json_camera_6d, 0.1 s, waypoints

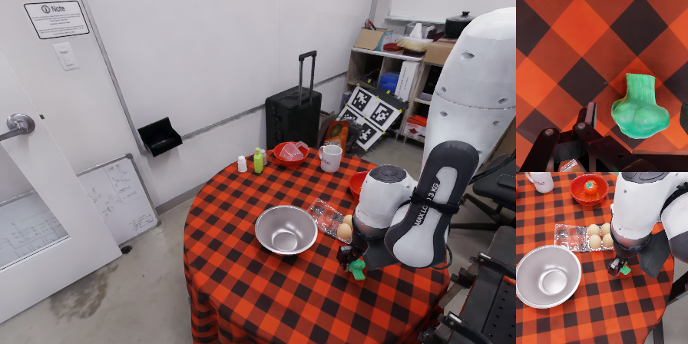R 291 273 763, 5 79 61, -98 16 -13, 79. Camera 733, -4 -79 -61
{"arm": {"position": [0.291, 0.273, 0.763], "rotation": [0.206, 0.588, -0.783, -0.977, 0.163, -0.135], "gripper": 0.079}}

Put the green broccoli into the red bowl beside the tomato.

{"arm": {"position": [0.289, 0.278, 0.771], "rotation": [0.217, 0.587, -0.780, -0.975, 0.163, -0.148], "gripper": 0.038}}
